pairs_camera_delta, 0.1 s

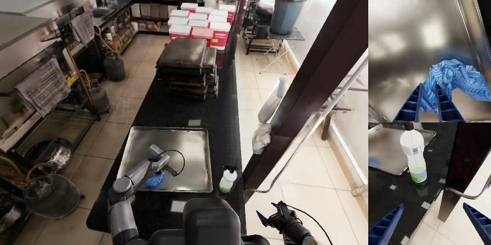R 444 469 986, -34 -17 93, 92 -27 28, 101. L -150 319 1230, 0 51 86, -50 75 -44, 21. Camera 1240, 2 -67 -74

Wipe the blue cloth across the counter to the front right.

L: position x=+14 y=+44 z=+27 rotation rx=-0.6 ry=-0.4 rz=+0.3 grip=-21
